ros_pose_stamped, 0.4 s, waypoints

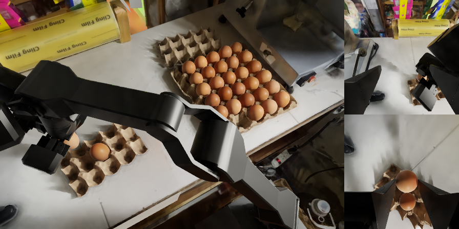R 374 124 113, 21 22 -95, 71 -71 0, 38. L 351 219 290, 76 -3 -65, -3 -100 1, 86. Camera 70 5 611, 43 -23 -87, -47 -88 1
right_pose: {position: {x: 0.3741, y: 0.1243, z: 0.1132}, orientation: {x: -0.913, y: -0.377, z: -0.140, w: 0.060}}
right_gripper: {position: 0.0381}
left_pose: {position: {x: 0.3514, y: 0.2186, z: 0.2902}, orientation: {x: 0.907, y: -0.009, z: 0.420, w: 0.011}}
left_gripper: {position: 0.0860}

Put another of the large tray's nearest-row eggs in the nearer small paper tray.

right_pose: {position: {x: 0.3733, y: 0.1236, z: 0.0913}, orientation: {x: -0.914, y: -0.376, z: -0.143, w: 0.060}}
right_gripper: {position: 0.0333}
left_pose: {position: {x: 0.3514, y: 0.2186, z: 0.2902}, orientation: {x: 0.907, y: -0.010, z: 0.420, w: 0.011}}
